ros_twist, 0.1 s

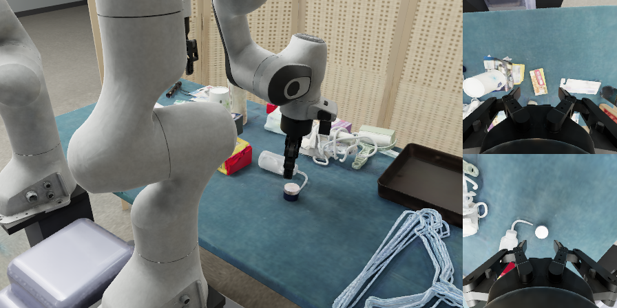R 420 -219 94, 0 6 -100, -87 -48 -2, 62. L 436 210 243, 0 0 -100, -1 100 0, 85. Camera -321 -693 653, 63 58 -52, 68 -74 1

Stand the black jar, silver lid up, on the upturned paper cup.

right_twist: {linear: {x: -0.001, y: -0.003, z: -0.077}, angular: {x: 0.00, y: 0.00, z: 0.00}}
right_gripper: {position: 0.062}
left_twist: {linear: {x: 0.000, y: 0.000, z: 0.000}, angular: {x: 0.00, y: 0.00, z: 0.00}}
left_gripper: {position: 0.085}
